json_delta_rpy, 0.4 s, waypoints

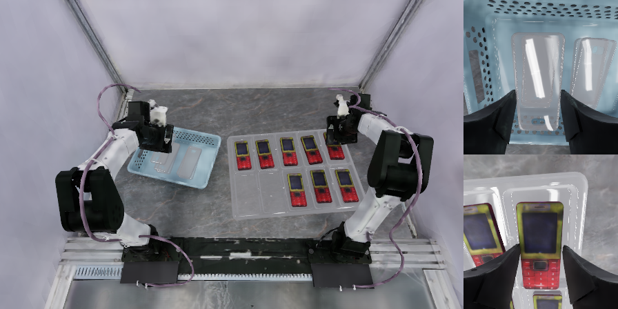R 414 -369 46, 45 2 -89, 1 -100 -2, 55. L 352 309 101, 49 -10 -87, -20 -98 0, 60. Camera -111 18 857, 50 3 -87, 1 -100 -3

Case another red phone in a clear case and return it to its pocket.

{"right": {"position": {"x": -16.9, "y": 122.3, "z": 91.4}, "rotation": {"roll": 23.6, "pitch": 7.5, "yaw": 0.3}, "grip": 0.44}, "left": {"position": {"x": -42.8, "y": -63.6, "z": 102.0}, "rotation": {"roll": -3.8, "pitch": -23.5, "yaw": -14.1}, "grip": 0.50}}
